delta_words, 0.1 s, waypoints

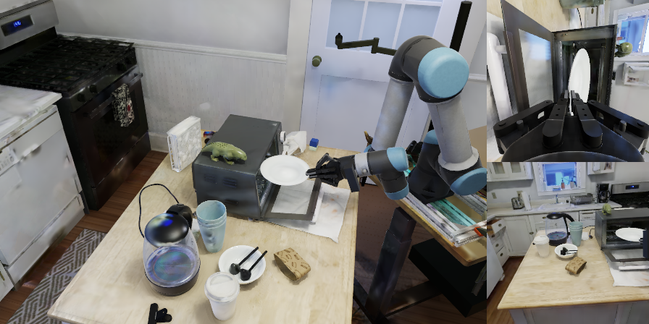R 231 809 1059, -87 41 28, -39 -91 14, 4. Camera 951, 0 58 81, 100 0 0

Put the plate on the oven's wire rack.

R left 41 down 5 away 14 tipaway 0 close 3
